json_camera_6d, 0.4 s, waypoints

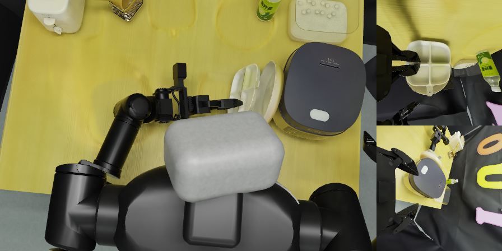R 502 -2 999, -24 -66 71, 95 -30 4, 92. L 159 -69 1199, 93 -7 36, 35 -8 -93, 3. Camera 1268, 0 -16 -99
{"right": {"position": [0.502, -0.002, 0.999], "rotation": [-0.184, -0.689, -0.701, 0.953, -0.299, 0.043], "gripper": 0.092}, "left": {"position": [0.159, -0.069, 1.199], "rotation": [-0.096, -0.994, 0.048, 0.354, -0.079, -0.932], "gripper": 0.003}}

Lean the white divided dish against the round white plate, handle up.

{"right": {"position": [0.502, -0.002, 0.999], "rotation": [-0.184, -0.689, -0.701, 0.953, -0.299, 0.043], "gripper": 0.092}, "left": {"position": [0.181, -0.063, 1.207], "rotation": [-0.084, -0.996, 0.039, 0.364, -0.067, -0.929], "gripper": 0.000}}
